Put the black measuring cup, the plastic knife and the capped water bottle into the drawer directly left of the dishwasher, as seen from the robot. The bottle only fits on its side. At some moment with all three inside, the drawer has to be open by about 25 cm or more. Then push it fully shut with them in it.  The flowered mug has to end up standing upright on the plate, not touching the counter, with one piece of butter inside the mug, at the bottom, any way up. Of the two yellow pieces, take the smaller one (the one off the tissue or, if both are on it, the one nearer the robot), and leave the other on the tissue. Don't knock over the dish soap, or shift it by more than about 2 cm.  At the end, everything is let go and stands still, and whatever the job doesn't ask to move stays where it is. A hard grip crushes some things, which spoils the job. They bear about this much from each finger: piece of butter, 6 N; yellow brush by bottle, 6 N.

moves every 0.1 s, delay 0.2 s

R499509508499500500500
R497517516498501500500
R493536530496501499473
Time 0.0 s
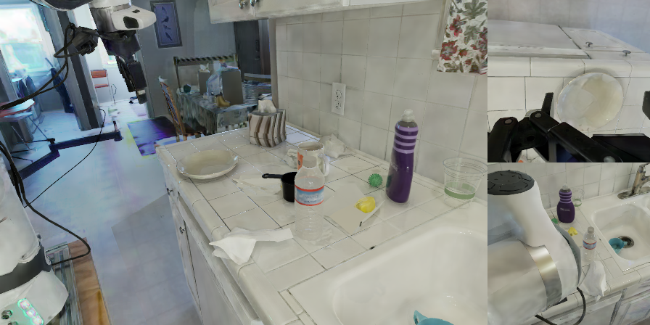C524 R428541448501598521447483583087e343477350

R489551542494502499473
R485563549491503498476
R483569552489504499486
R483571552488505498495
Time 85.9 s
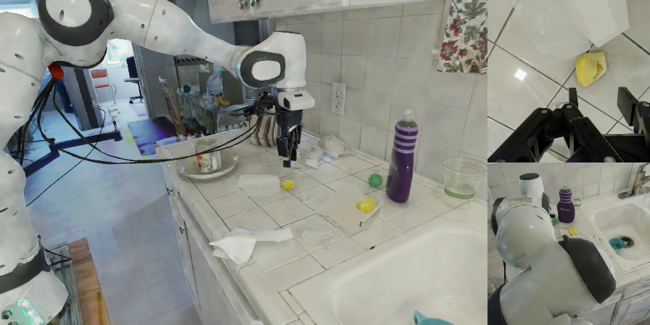C524 R526596454500600500547500588045e416498417

hold
R498498500
R498499499
R498499499
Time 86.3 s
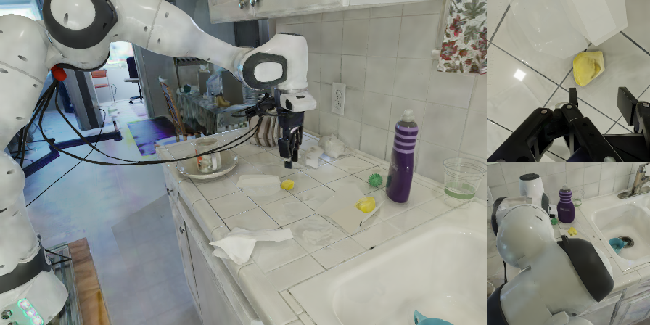C524 R527597455500600500546500589045e417499417

R498499499
R498499499
R498499499
R498499499
R498499499
R498499499
R498499499
R498499499
R498499499
R498500499
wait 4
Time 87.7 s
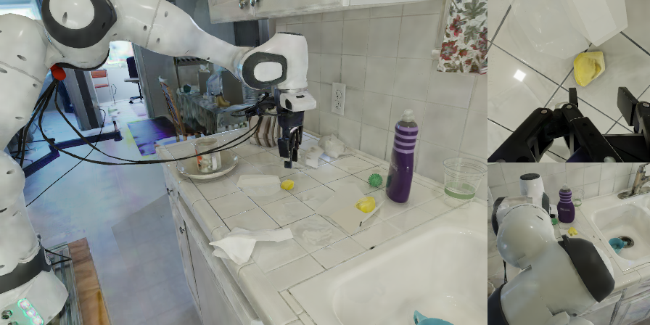C524 R526597454500600500547500588045e417499417

hold
hold
hold
hold
hold
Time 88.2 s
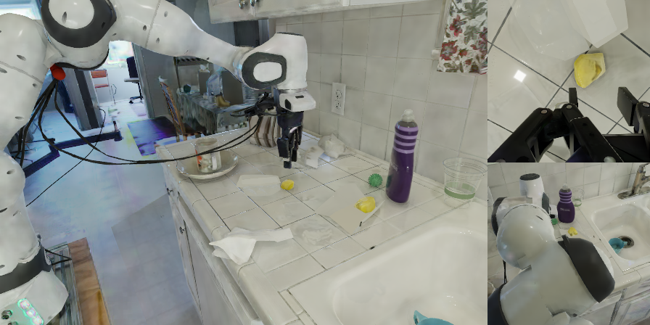C524 R526597455499600500547500589045e416498417

hold
R497511502
R492523505
R492530506500501500500
R494533506
R499531504
R504530503
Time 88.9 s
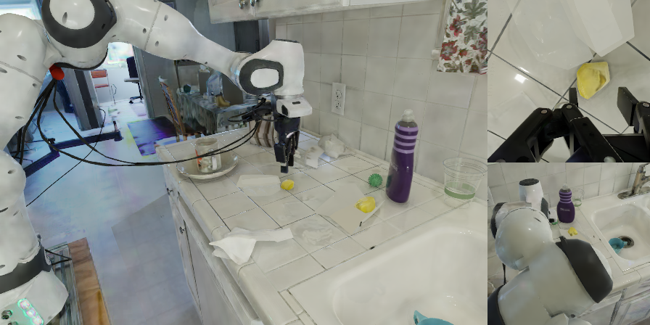C524 R522603455499600500546501589045e416499418

R506525502
R507520503
R507514503
R507509503
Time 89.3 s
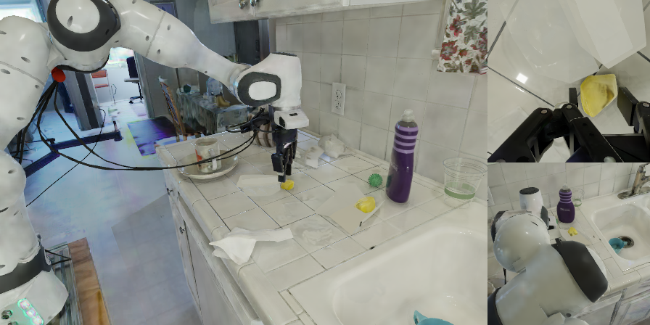C524 R521609455498600499547502588045e416500419

R507507503
R507506503
R507506502
R507505502
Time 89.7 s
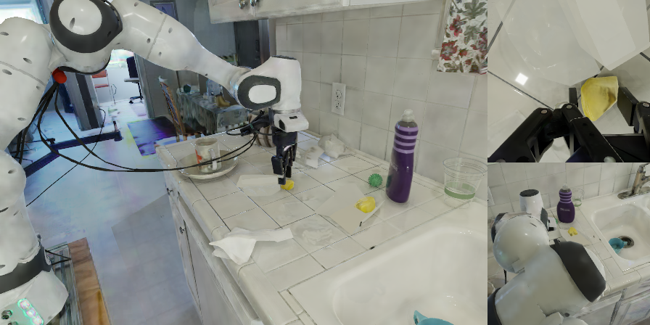C524 R522610456499600499547501588045e417501420

R506504501
R505502501
R504500502
R503499502
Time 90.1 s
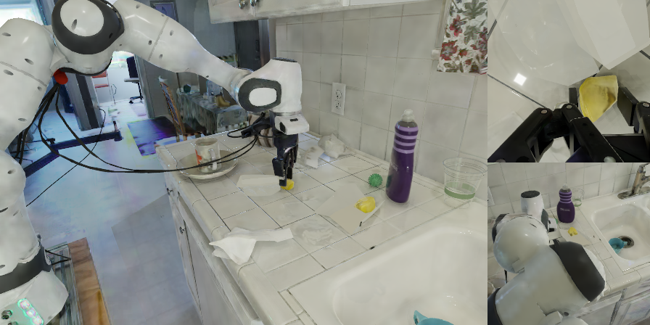C524 R523612455499600500548500588045e417502420

R501499502
hold
hold
hold
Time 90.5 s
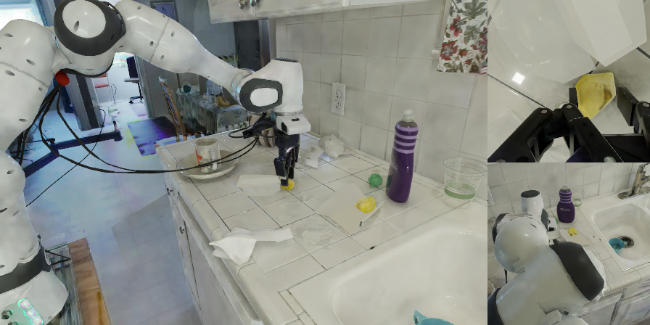C524 R524612456500600500547500588045e418503420

hold
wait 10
R500499499500500500485
R500501499500500500485
R500501499500500500488
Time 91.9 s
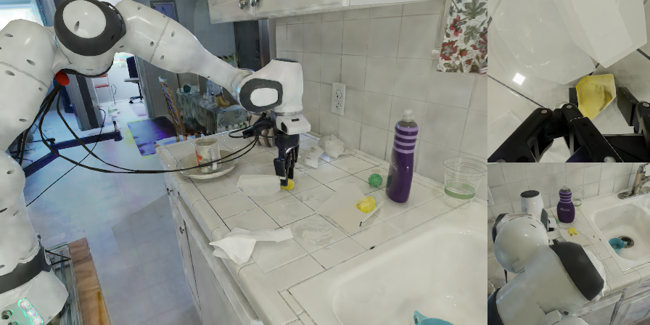C524 R523612456499600500547500588042e418503420

hold
hold
hold
hold
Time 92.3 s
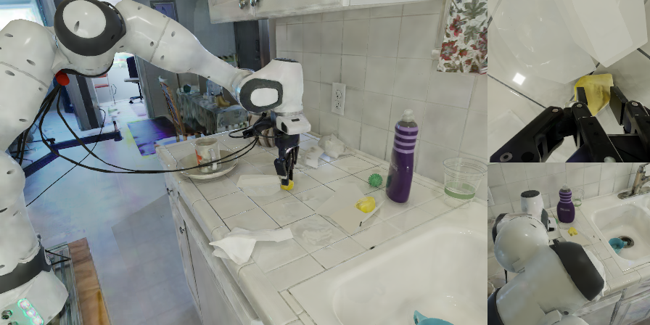C524 R523612456499600500547500588029e418503420

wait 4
R500512500
R500513500
R500514500
R501512500
R501512500
R501512499
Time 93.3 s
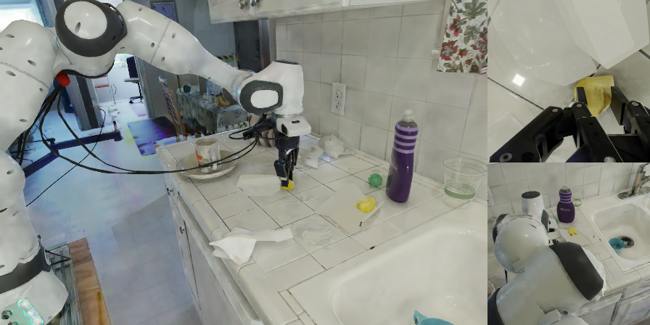C524 R523613456499600501547500588030e418503420

R501512499
R501512499
R501512499
R501512499
R501513499
R501513499
R501513499
R501513499
R501513499
R501513499
R501513499
R501513499
R500500500500500500500
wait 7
R500496500
R500492500
R500485500
R500478500
R499479500
R499482499
R499487497
R499490496
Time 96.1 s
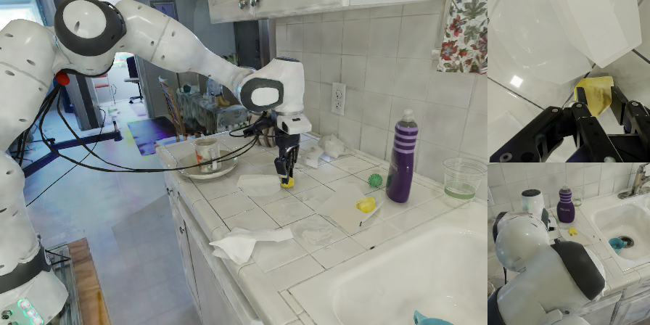C524 R523610457499600502547499588030e418503420

R499492496
R499492496
R499493497
R499494498
